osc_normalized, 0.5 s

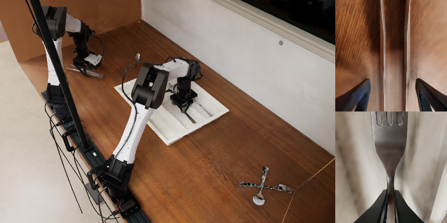R 431 -66 35, 2 0 -100, 100 -3 2, 9. L 225 482 18, 0 -1 -100, -88 -47 0, 55. Camera -195 -834 987, 41 59 -70, 81 -59 -1

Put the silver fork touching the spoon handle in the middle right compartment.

[-0.004, 0.003, 0.002, 0.001, -0.005, 0.000, 0.90, 0.003, 0.004, 0.009, -0.004, -0.013, -0.006, -0.20]
